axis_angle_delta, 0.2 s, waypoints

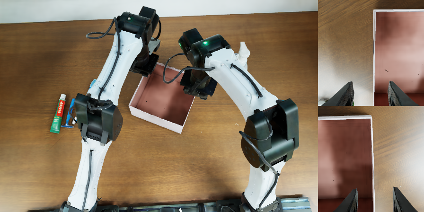R 363 -110 116, 0 -2 -100, -42 -91 2, 34. L 449 63 115, 2 -1 -100, -42 -91 0, 34. Camera 22 29 899, 36 -2 -93, -5 -100 0

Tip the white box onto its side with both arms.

right position: 0.2 0.1 0.2; rotation: 0.38 -0.92 0.02 0.6; gripper: 3.4
left position: 0.0 0.0 0.0; rotation: -0.35 -0.73 -0.59 0.1; gripper: 3.4
